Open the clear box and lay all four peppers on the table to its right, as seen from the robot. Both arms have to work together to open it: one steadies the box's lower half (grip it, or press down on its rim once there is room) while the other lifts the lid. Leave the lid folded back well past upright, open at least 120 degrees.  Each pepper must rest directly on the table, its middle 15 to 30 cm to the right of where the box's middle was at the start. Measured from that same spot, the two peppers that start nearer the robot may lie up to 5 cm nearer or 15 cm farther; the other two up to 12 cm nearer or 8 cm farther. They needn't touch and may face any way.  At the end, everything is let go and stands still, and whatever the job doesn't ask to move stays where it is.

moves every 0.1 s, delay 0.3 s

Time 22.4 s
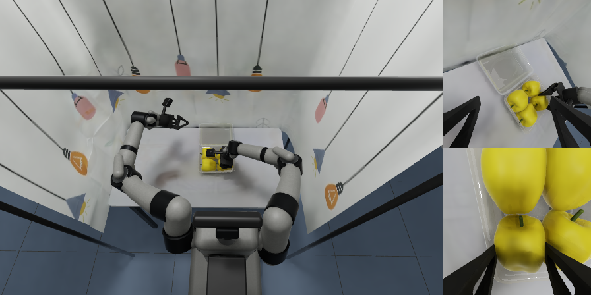C559 R494796407479598502505499600059e555699355 L443747441572560536569448449088e408696341

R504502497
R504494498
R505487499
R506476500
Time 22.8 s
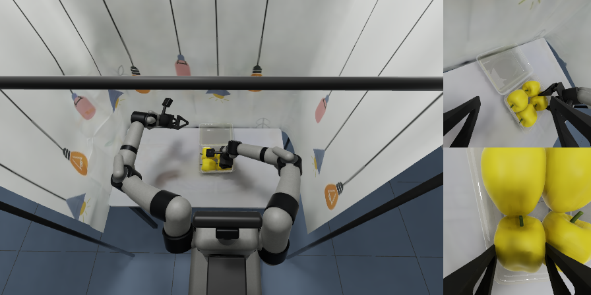C559 R493796407479598502505499600059e555699355 L443747441572560536569448449088e408696341

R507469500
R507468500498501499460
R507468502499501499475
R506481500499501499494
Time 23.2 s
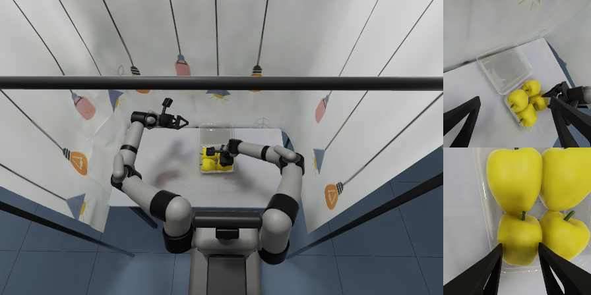C559 R494790406478598502503498600036e556695354 L443747441572560536569448449088e408696341

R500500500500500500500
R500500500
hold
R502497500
